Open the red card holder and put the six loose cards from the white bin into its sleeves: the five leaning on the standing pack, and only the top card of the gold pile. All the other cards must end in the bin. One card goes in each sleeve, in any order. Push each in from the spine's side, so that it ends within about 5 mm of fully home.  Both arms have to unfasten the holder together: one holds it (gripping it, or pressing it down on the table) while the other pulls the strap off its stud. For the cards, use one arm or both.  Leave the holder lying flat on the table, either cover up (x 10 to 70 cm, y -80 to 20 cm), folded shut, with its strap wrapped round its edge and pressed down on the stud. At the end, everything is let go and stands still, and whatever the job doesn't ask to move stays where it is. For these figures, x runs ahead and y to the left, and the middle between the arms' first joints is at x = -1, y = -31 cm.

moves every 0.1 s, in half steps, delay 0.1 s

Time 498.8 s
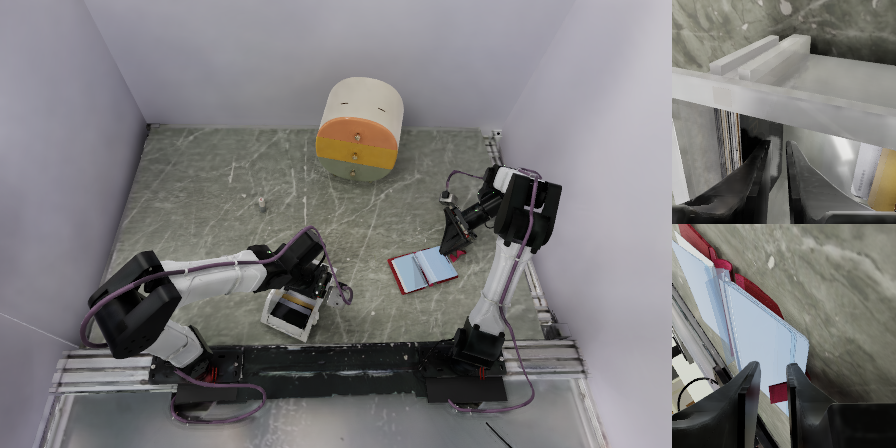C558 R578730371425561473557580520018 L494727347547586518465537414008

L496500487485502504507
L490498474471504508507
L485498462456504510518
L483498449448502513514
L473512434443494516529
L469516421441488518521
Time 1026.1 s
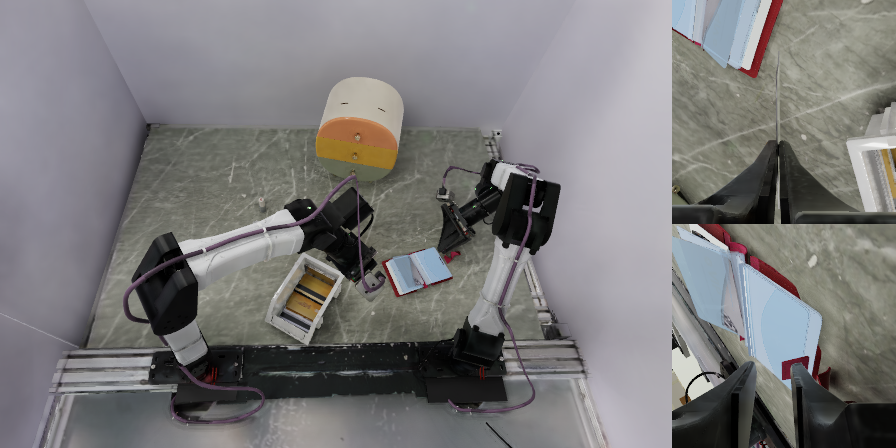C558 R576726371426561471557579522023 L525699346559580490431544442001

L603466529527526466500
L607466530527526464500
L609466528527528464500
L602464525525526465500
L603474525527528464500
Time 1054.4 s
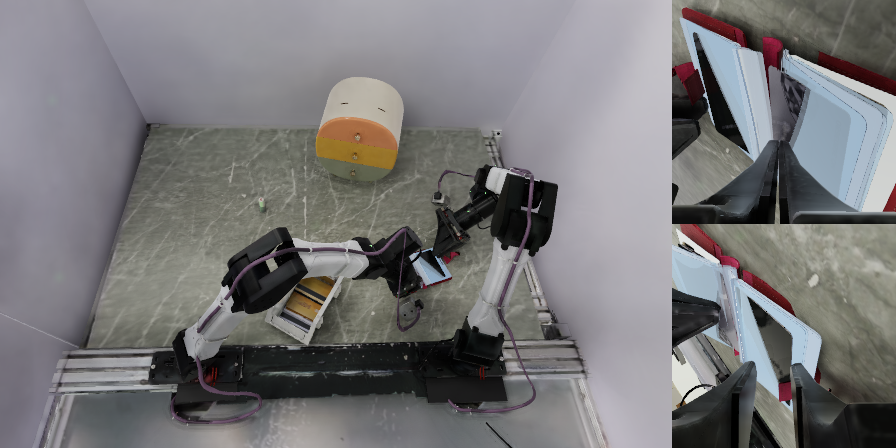C558 R573729369428563473559577523023 L559730356565576504427564474000

R480500495495500505500 L496506497
R480500495495500505500 L496506497
R480500495495500505500 L496506497
R480500495495500505500 L496506497
R480500495495500505500 L496506497
R480500495495502507500 L496504497
R482500495495502507500 L496506497
R480500495495500507500 L496506499
R480500495495500507500 L496506499
R480500495495502507500 L496506499
R480500495495502507500 L496506497
R480500495495500507500 L496504497
R480500495495500507500 L496504497
R482500495495500507500 L496500497497498504500
R482500495495500507500 L496494497497498506500
R482500495495500507500 L496488499495498507500
R482500495495500507500 L496484499495498509500
R484500496495502507500 L502478498491498517500
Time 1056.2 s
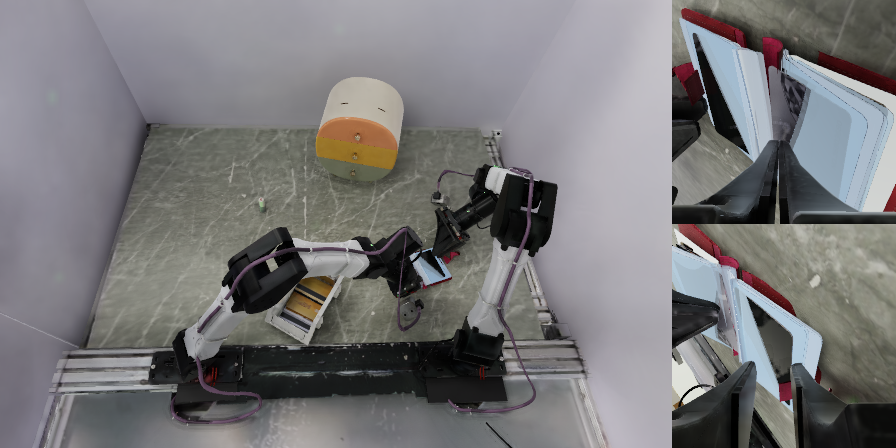C558 R573729369428564473560577524023 L559730356564577503426562473000

R484502496495502507500 L511474495491498521500
R486502496495502507500 L514472498491498521500
R486502496495502507500 L514470498495498518500
R486502496497502508500 L517472496498498514500
R486502496497502506500 L523470497500498512500
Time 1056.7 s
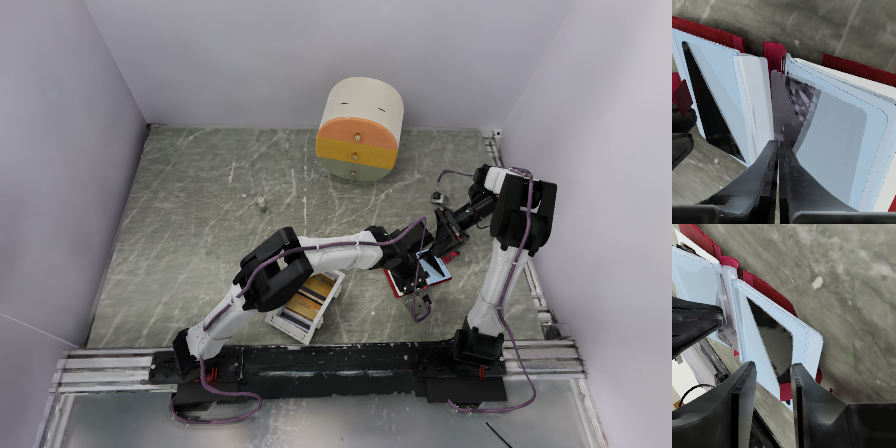C558 R573729369428564472559577524023 L560731356552585497419549468000

R486502496497502506500 L526470500500498512500
R488502498497502506500 L528470500501498510500
L522470503503498507500
R507502505 L516470504506500501500
R507502505 L516470504508500497500
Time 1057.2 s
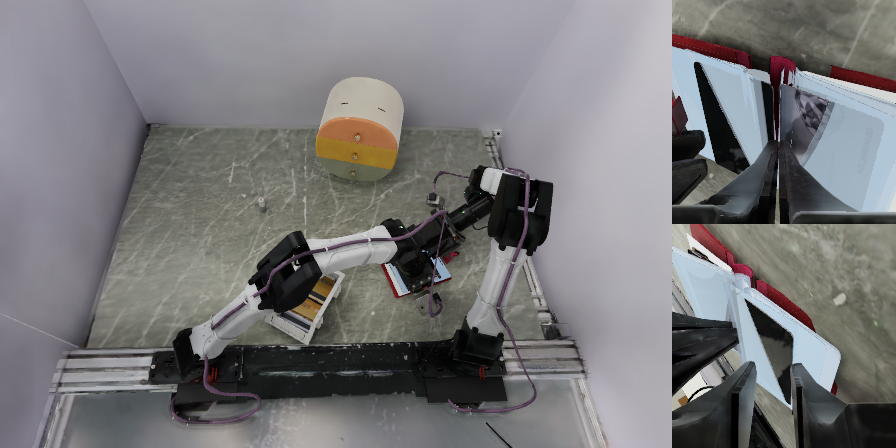C558 R570728368427562471557579523023 L561731355544589493415540466000

R507502505 L518468505511500494500
R505502505 L518468505511500494500
R503502505 L520468505511500494500
R503502505 L517468507509500493500
R504502503 L517470507509500493500
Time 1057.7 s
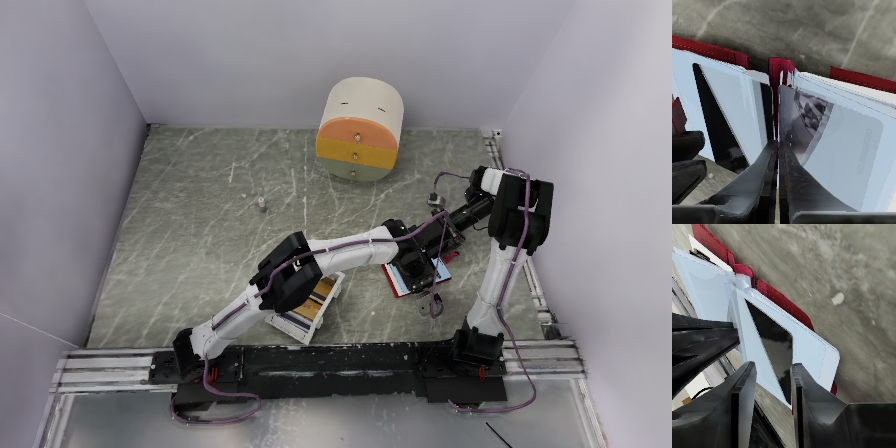C558 R570728368426561471557579521023 L561731354543590494414539466000

R504502503 L517470510507500491500
R504502503 L516472516507498491500
R504502503 L516472518505498491500
R504502503 L516474518505498491500
R504502501 L516474518505498491500
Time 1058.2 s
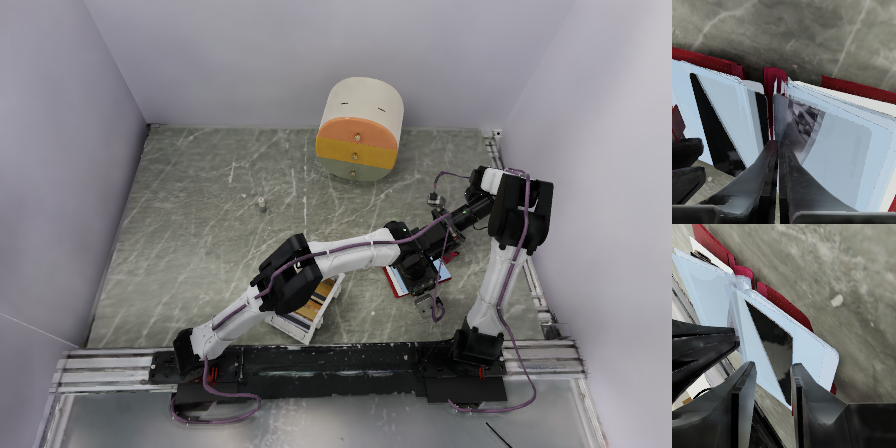C558 R570728368426561472557580521023 L561730353542591494414538467000

R504502501 L514480514505500491500
R504502501 L512484512505500493500
R504502501 L511486508505500493500
R504502499 L509486507505500495500
R504502499 L507488505503500494500
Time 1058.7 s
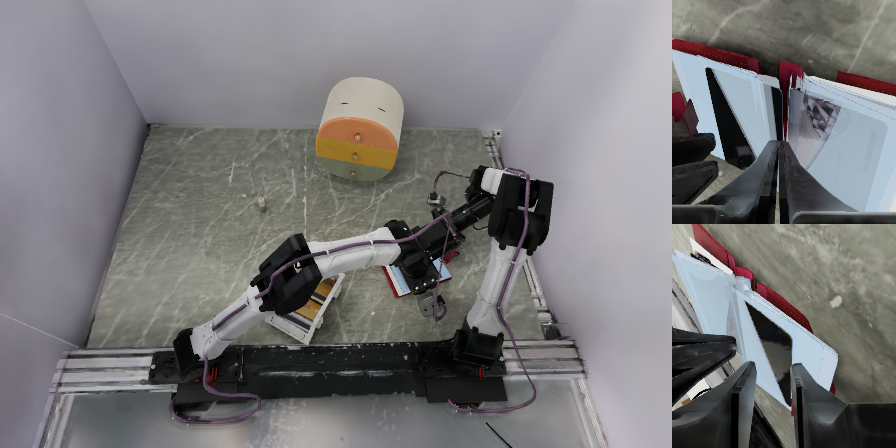C558 R570728369426561472557579522023 L563729354544590495415540467000

R502502498 L504490503
R502502498 L502492500
R504502499 L500494500
R504502499 L498494500
R502502498 L496496497
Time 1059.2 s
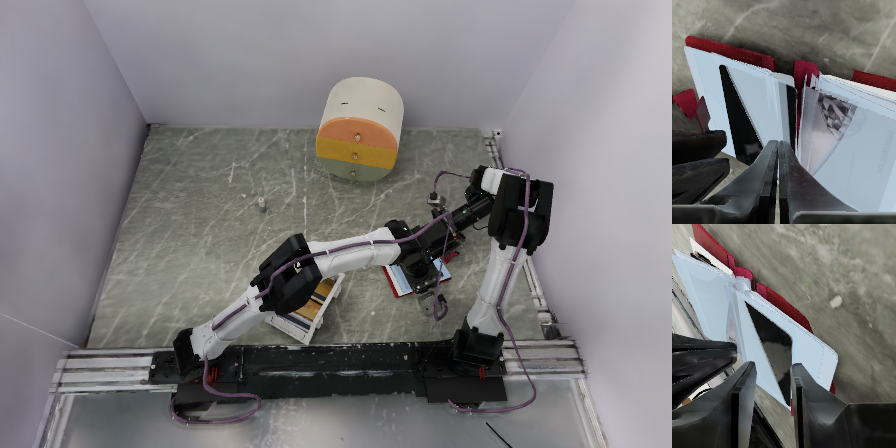C558 R570728369426561472557579522023 L564729355545589496415542467000

L496496497
L496496497
L496496499
L498494500
L498492500
L500492500
L500492500
L500492500
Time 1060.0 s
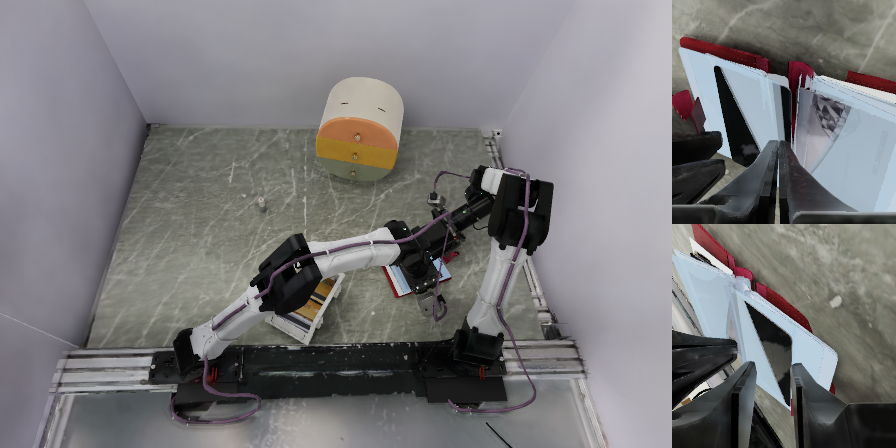C558 R570728369426561472557579522023 L564728355545589496415542467000

L500496500
hold
hold
hold
hold
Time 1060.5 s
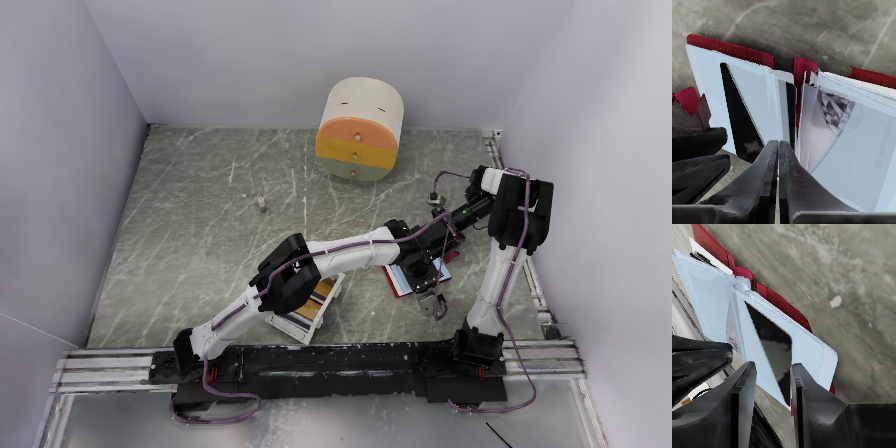C558 R570728369426561472557579522023 L564728355546589496415542468000

L502510500
L504516501
L504520501
L504522501
L504526501
L502528500
L500530500
L498530500
L498528500
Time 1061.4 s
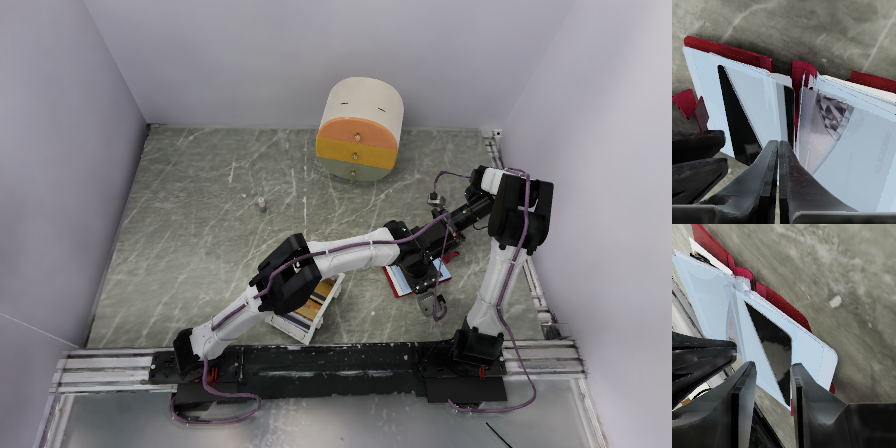C558 R570728369426561472557579522023 L564729355546589496415542468000

L498524500
L500518500
L498516500
L498516500
L498516500
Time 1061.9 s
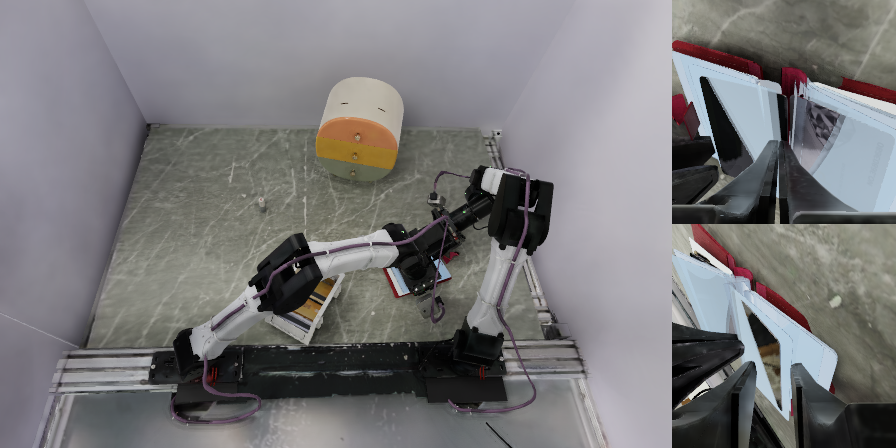C558 R570729369426561472557579522023 L563731354546589497416543468000

L498516500
L496516499
L496514497
L494514497
L494514497
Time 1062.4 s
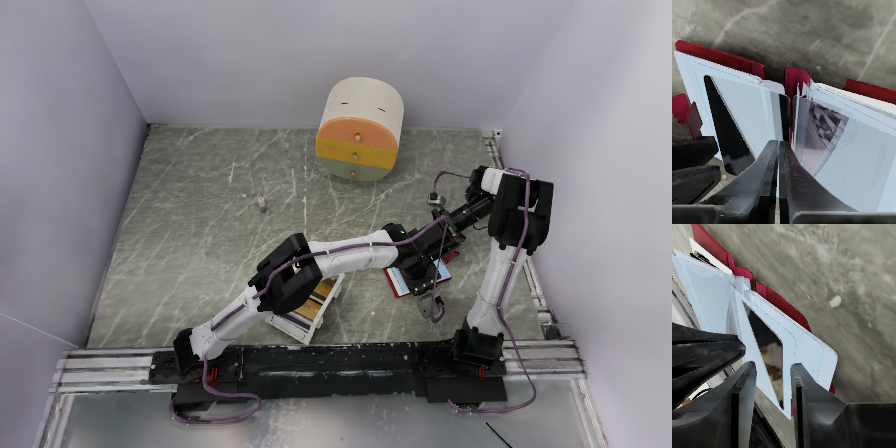C558 R570729368426561472557579522023 L564731355547588497416544468000

L494514497
L494514497
L494514497
L494514497
L494512497
L494512497
R496500499 L494512497
R492500497 L494512497
R488500496 L494512497
R484498496 L494512497
R475494494 L494512497
R467488489 L494512497
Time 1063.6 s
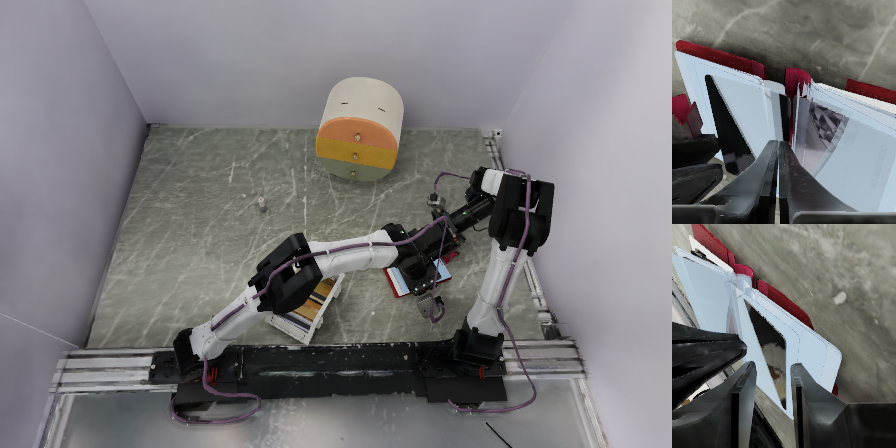C558 R570729367426561472557579522023 L564731355547588497416544468000

R469486491 L494512497
R473486494 L496512497
R475484494493500503500 L492488497
R475482494493502505500 L490464497
R475480494493502505500 L473442490499500506514
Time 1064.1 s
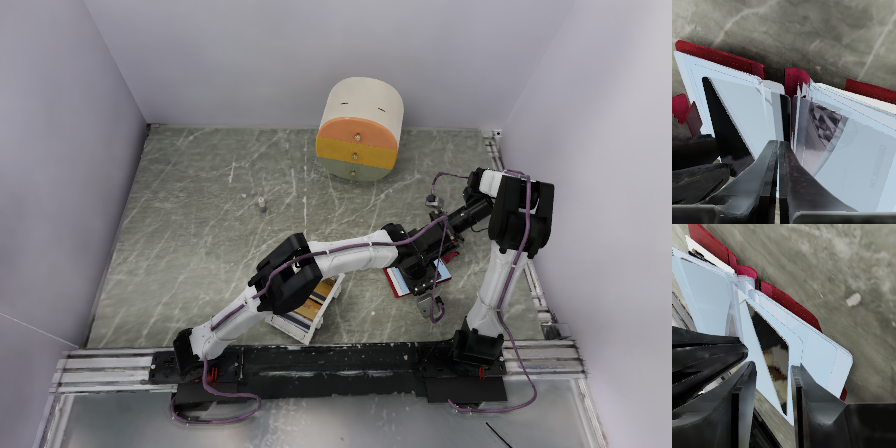C558 R569729366428564473559577524023 L564731355547588497416544468000

R475480494493502505500 L458418484499500506508
R477478495495502507500 L448400480499500504507
R478478497495502507500 L442382480500500502504
R478476497495502507500 L452366485503500496506
R478474497495504505500 L463362491505500491505
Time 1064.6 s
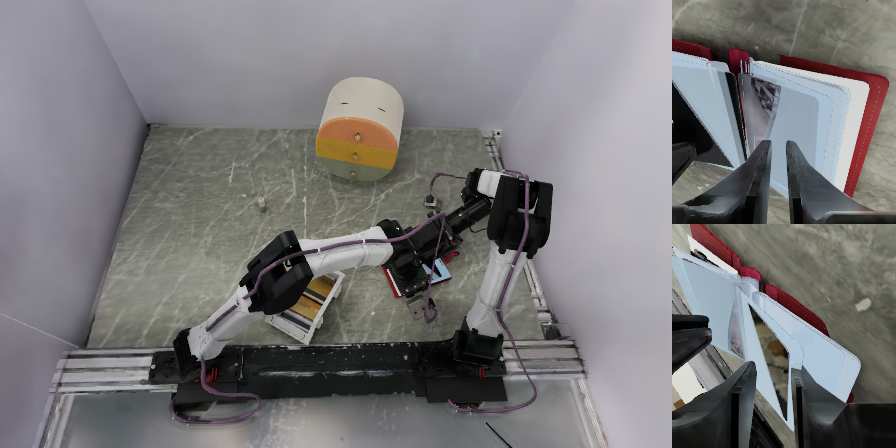C558 R568729366428564472559577524023 L554726351539592493412534466010

R478474497495504507500 L475384492506500489500
R480474497495504507500 L477400493505500491507
R480476499495504507500 L481412493505500493507
R480474499495504507500 L483418493505500493505
R480474499495504507500 L486414496505500491500
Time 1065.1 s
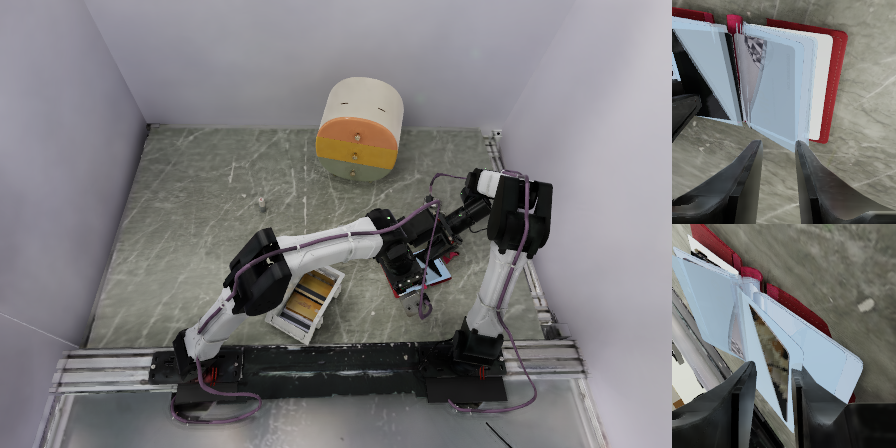C558 R568729366428564472559577524023 L547715348537593492412532466019

R482476499495504507500 L490414499506500489500
R484476500495504505500 L494416499508500487500
R488478498495504505500 L496418501508500487500
R494482499497504504500 L498420502508502487500
R496488499 L496422499508502487500
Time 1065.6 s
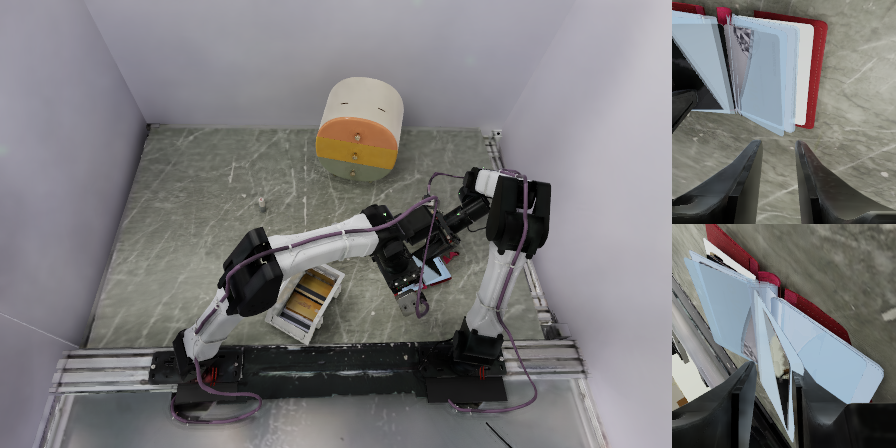C558 R565726365427562471557579523023 L544711347536593492411531465019

R500494502 L498422502508502487500
L502426502508502485500
L505430505508502485500
R502502502 L509434505508502485500
R504504503 L509438505508502485500
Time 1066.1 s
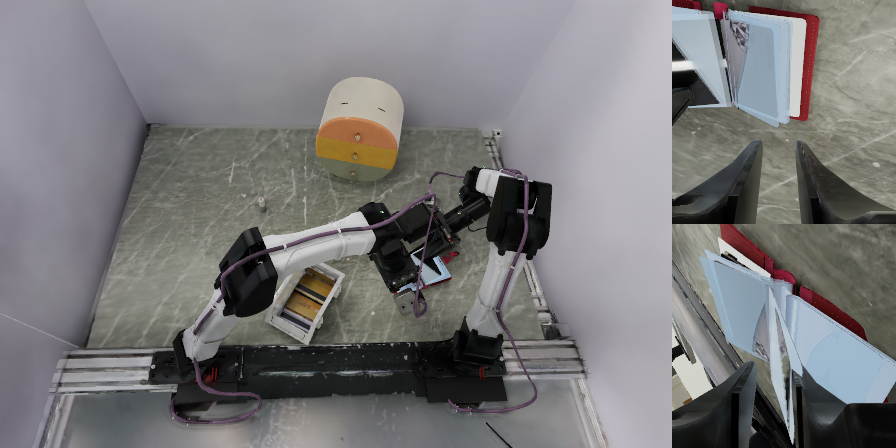C558 R565725365426561472557579522023 L543709347535593491411530465019

R502504502 L509438505508502485500
R502504502 L511438506508502485500
R502504502 L509442505508502487500
R502504502 L510454503506500489500
R502504502 L509472505505500493500
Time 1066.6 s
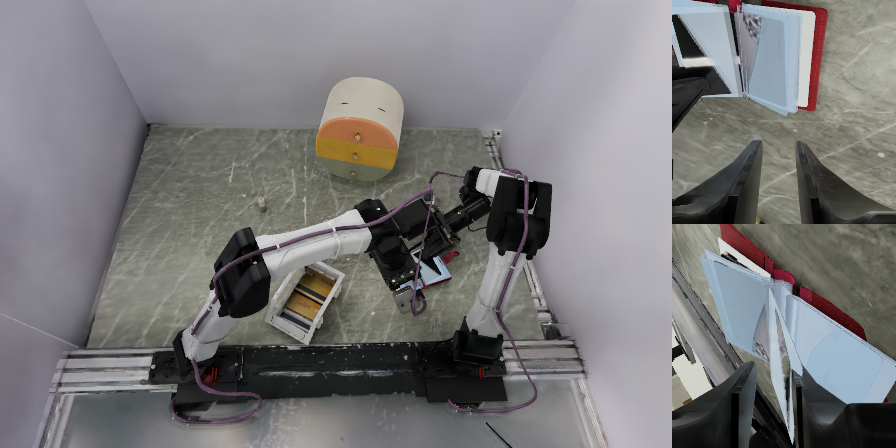C558 R565725365426561472557579522023 L543703347539592493413535466019

L508488503
L506498503
L506502503
L504504501
L502506500
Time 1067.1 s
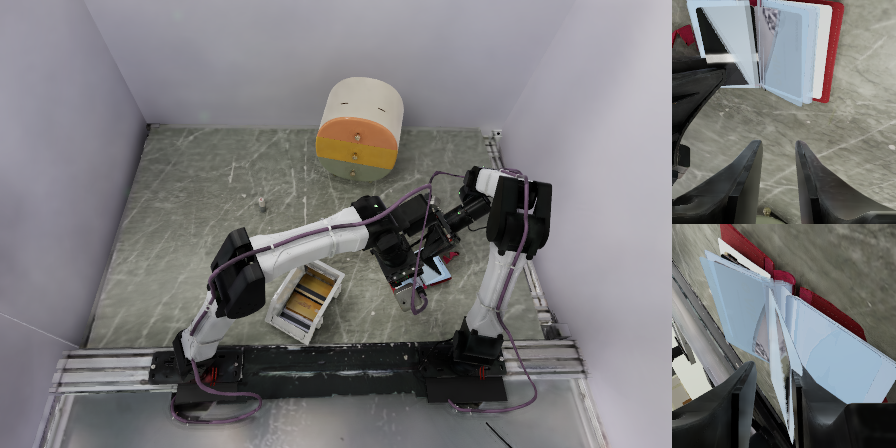C558 R565725365426561472557579522023 L544700347542591494413538467019

L502508500
L502508500
L502508500
L502508500
L502508500
L502508500
R499490492 L473506492493490503500
R496480483501500496500 L443504486487480504500
R497474481 L430504482485476504500
R490468474501500492500 L416486480484470502500
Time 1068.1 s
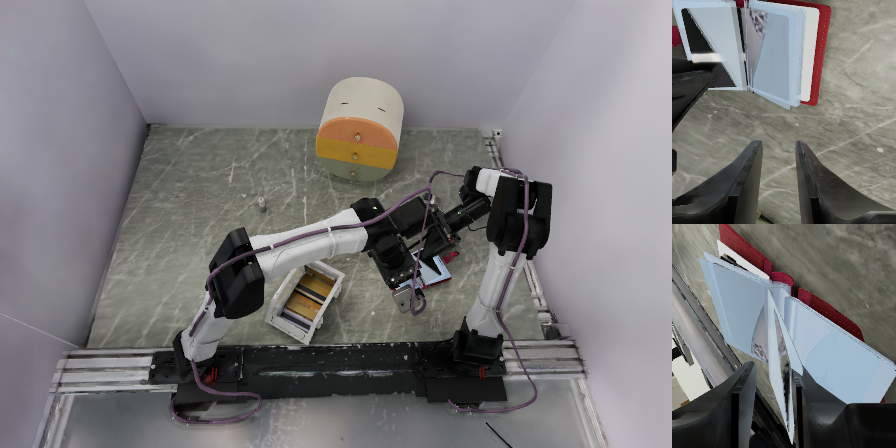C558 R565724365426562473558579523023 L538704345537593492413532462019

R482468469501498490500 L416470482484466496500
R481476465497498490500 L424472483484468496500
R476482468497498490500 L418482478482466497500
R474488472497500490500 L419490474480466499500
R475492474499500490500 L423498475480468501500
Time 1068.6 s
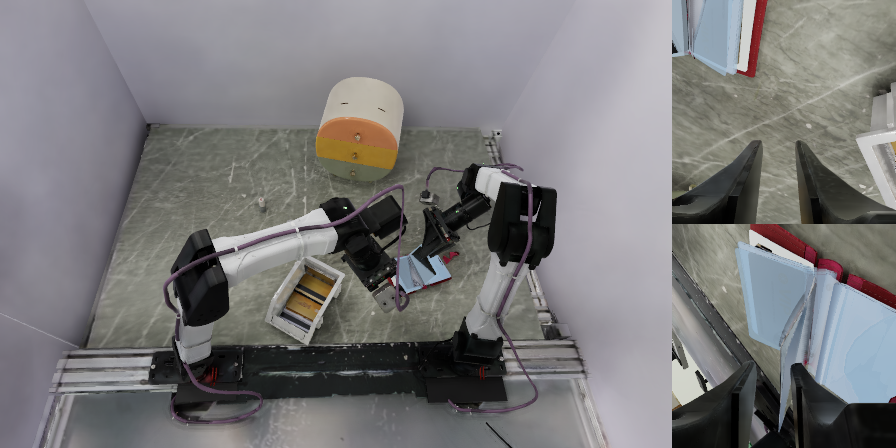C558 R561719362429566474561575525023 L524699343538592494421529445019

R471496474499502490500 L419494472478468501500
R469502477502502488500 L415492470476466501500
R473506480501502490500 L418496468478470501500
R470514482502502488500 L412496465475468503496
R472520484502502488500 L408498463473468502500
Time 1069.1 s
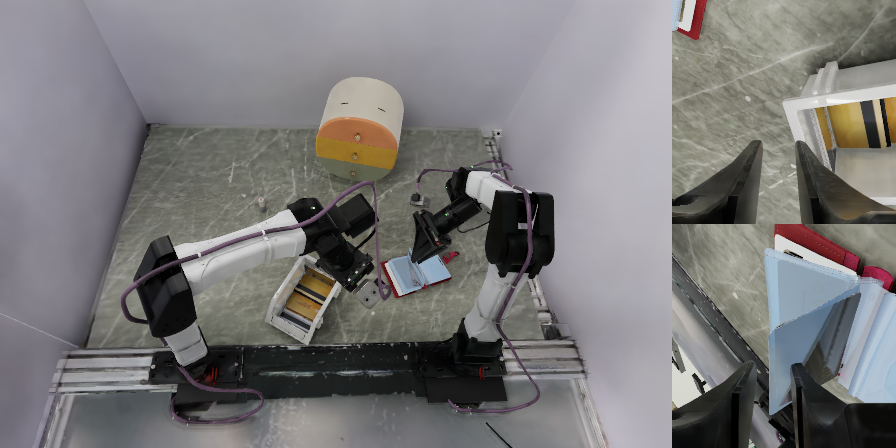C558 R555718359433569474564572526023 L511697340540592494433524430018

R476520484502502488500 L412504463473470504500
R476526486504502488500 L407508460473466506500
R477532489506502487500 L405510458471464506500
R483530490504502488500 L423514461473470506500
R513504508503502496500 L444524470477480507500
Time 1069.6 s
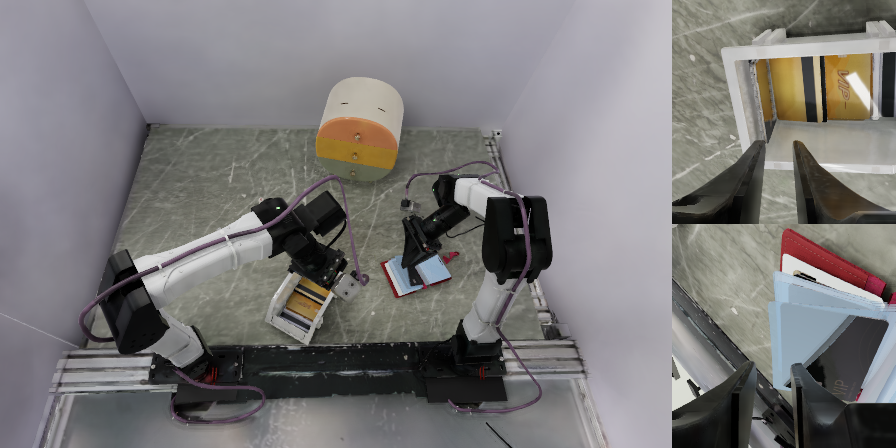C558 R549722356437573475568568527023 L495696337540591492448516416015

R541478526500504502500 L467536475479490507500
R556466532499502506500 L473548476479494507500
R572472535495500509500 L480554483481494507500
R576490521486494512500 L490558488481496505500
R581500516482492514500 L499562494483498504500
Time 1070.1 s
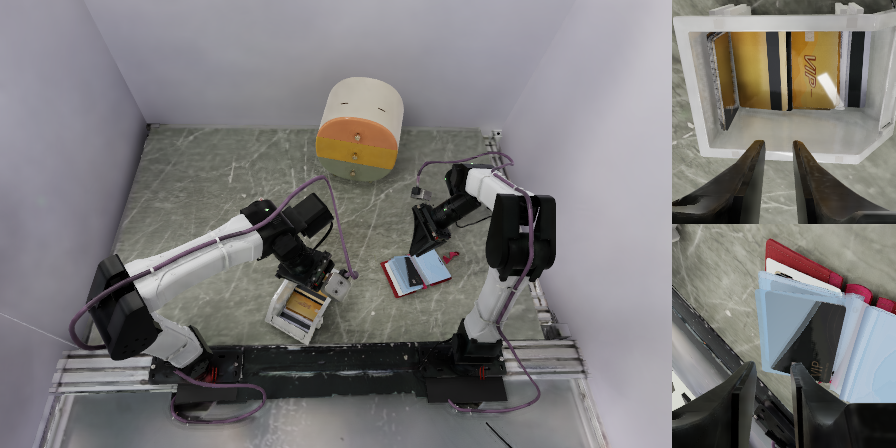C558 R558717365434572480567569527023 L491700335537592488451509413015

R556502502484492512500 L501552494486498502500
R555506498486492512500 L501552494486498502500
R549510495488490512500 L501546494488498500500
R554516502488492514500 L501548494488498502500
R552520501488494512500 L497550493488500502500
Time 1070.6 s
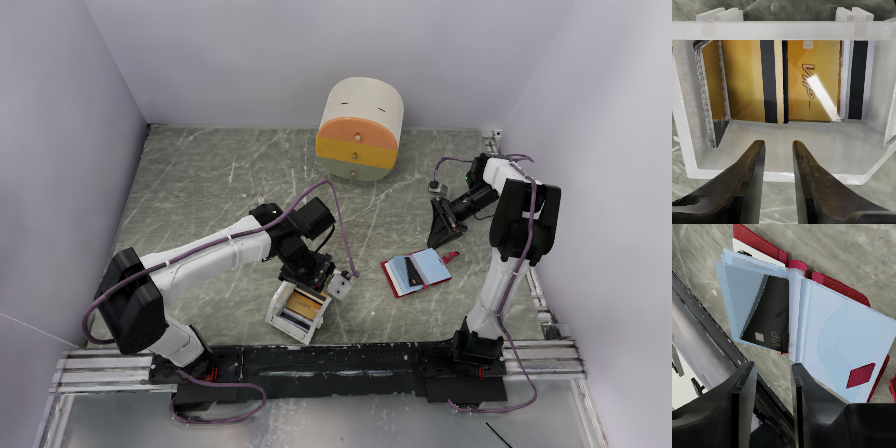C558 R569718371429567477562574525023 L492707336536592486452505413015

R543516494488494510500 L497544493488500502500
R526516490489492508500 L497534492488500500500
R514518486489492506500 L497526490490500501500
R511522481489494505500 L496522487490500501500
R509524481489494505500 L494520487490502501500
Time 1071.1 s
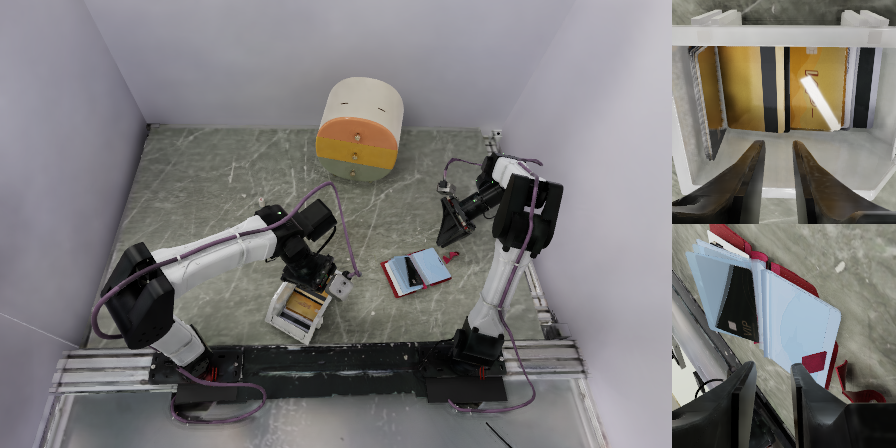C558 R574721373427564475559577524023 L492710337536592485452504412015

R510524483492496503500 L492520485490502501500
R510526485492496503500 L492520485490502503500
R510526487492498503500 L494518487492500503500
R510522487493498503500 L497512493
R510518489494498501500 L497506495
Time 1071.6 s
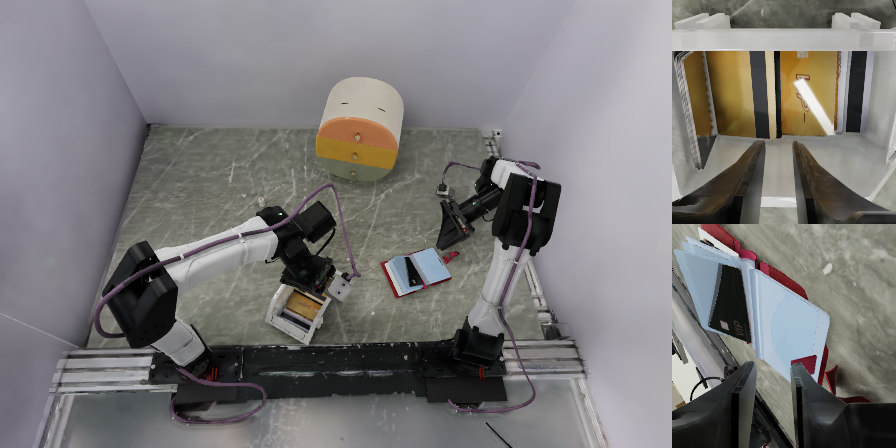C558 R575724372426562473558578523023 L492712335535592481452500412015

R508516489
R508514489
R508514489
R508514489
R505512491
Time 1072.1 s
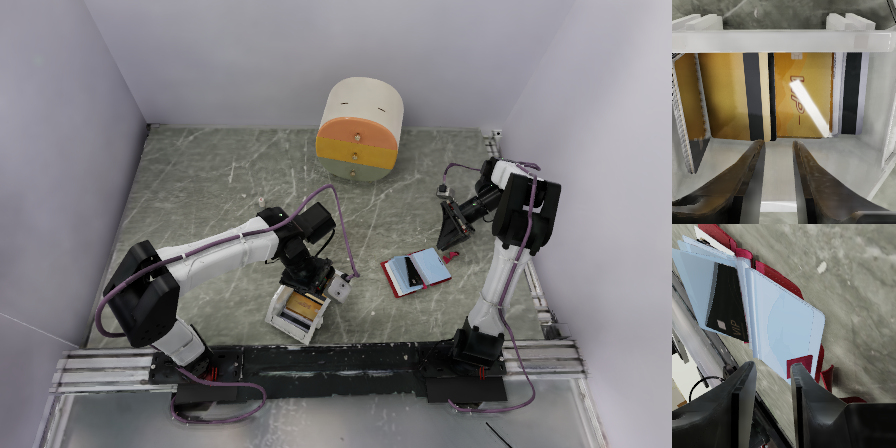C558 R575724372426562473558578523023 L491713334535592480452499412015

R503508492
R501504494
R501500496
R499498496
R499498496
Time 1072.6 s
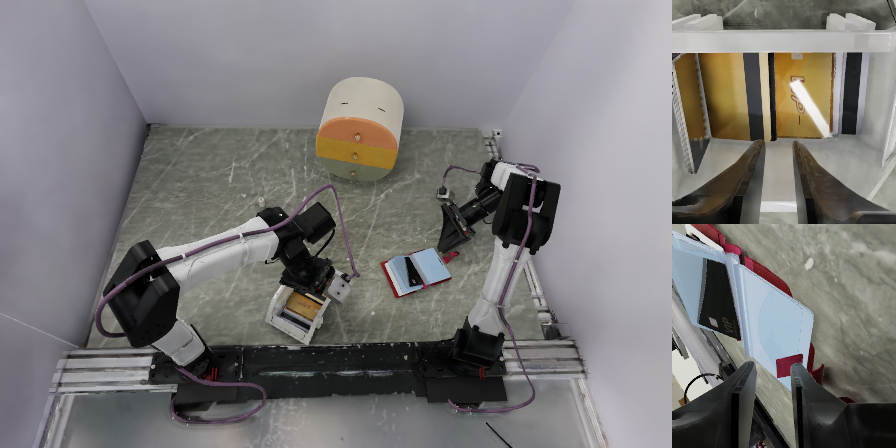C558 R576726371427562472558579523023 L491713335535592480452499412015

R499498496
R499498496
R499498496
hold
hold
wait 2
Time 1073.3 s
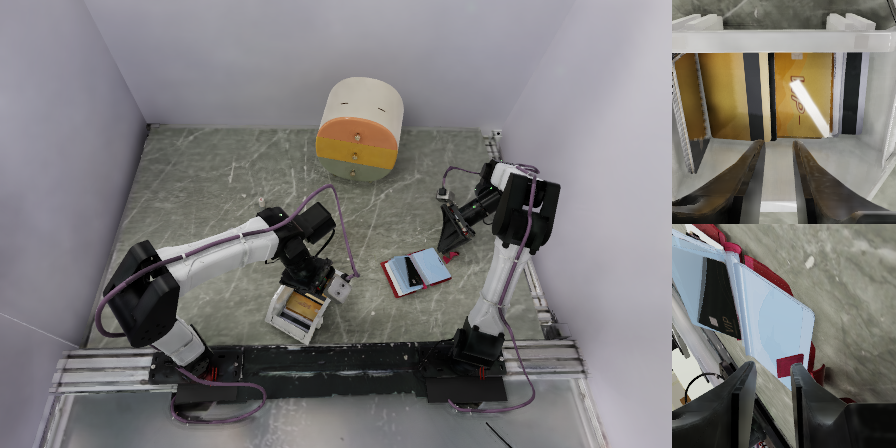C558 R576726371427562471557579522023 L491713335535592480452499412015

L501518494500500498493
L500538486499500496493
L500534486499500496495
L506532487499500494491
L515522492501500490492
L514526488499500490500
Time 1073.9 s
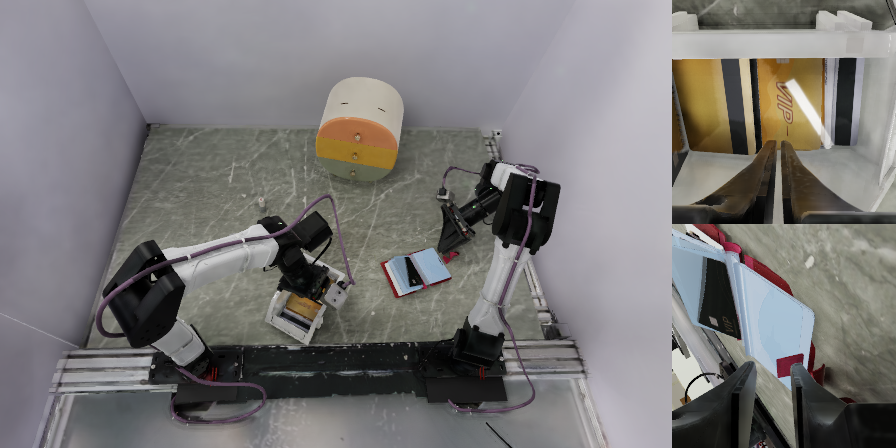C558 R576726371427562471557579522023 L490720333535592479452498412000

L512524488499500492500
L513518492499500492500
L515514494501500492500
L513508494499500494500
L511508492
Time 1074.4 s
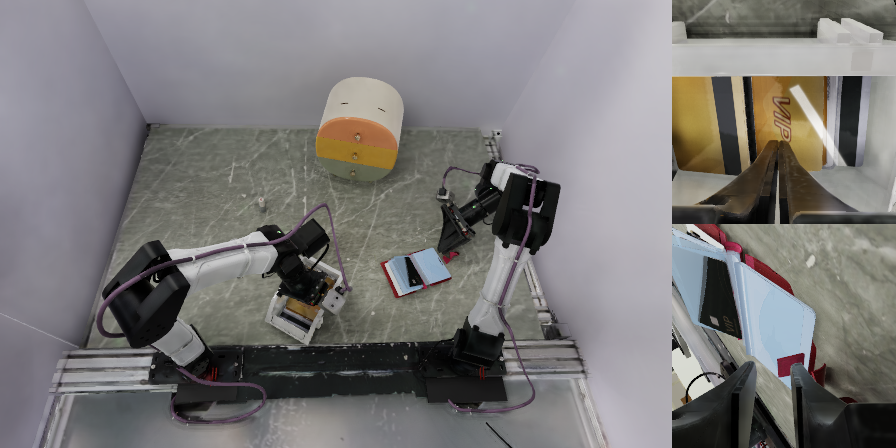C558 R576726371427561471557579522023 L489725332536591480452500412000

L509510491
L508516489
L506516489
L507510491
L509506491
